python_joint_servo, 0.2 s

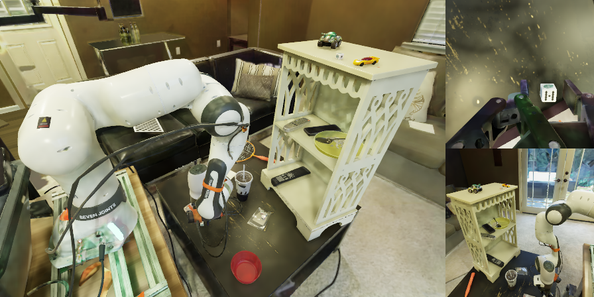R joints -5 79 6 -106 -130 171 59, 311 100 18, -1 1 -100, -93 37 1, 40. Camera 83 -496 912, 41 70 -59, 86 -51 -2
arm.servo_j([-0.086, 1.386, 0.108, -1.851, -2.267, 2.993, 1.025])
arm.gripper.move(0.040)

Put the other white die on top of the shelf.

arm.servo_j([-0.088, 1.395, 0.112, -1.843, -2.274, 2.979, 1.029])
